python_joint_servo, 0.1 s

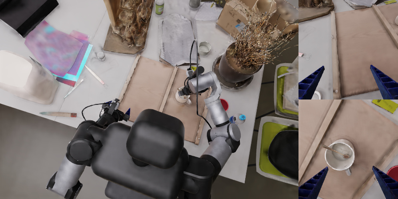R joints -56 -32 36 -83 -51 93 -80, 449 -136 126, 16 11 -98, 54 -84 0, 102. L joints 49 17 -11 -140 9 29 94, 240 228 112, 79 -10 -60, -15 -99 -3, 103. Camera 15 -22 1318, 25 8 -96, 33 -94 0
right.servo_j([-0.984, -0.566, 0.624, -1.441, -0.882, 1.622, -1.388])
right.gripper.move(0.102)
left.servo_j([0.863, 0.302, -0.196, -2.447, 0.165, 0.501, 1.634])
left.gripper.move(0.103)

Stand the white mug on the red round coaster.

right.servo_j([-1.000, -0.548, 0.634, -1.431, -0.876, 1.627, -1.382])
right.gripper.move(0.103)
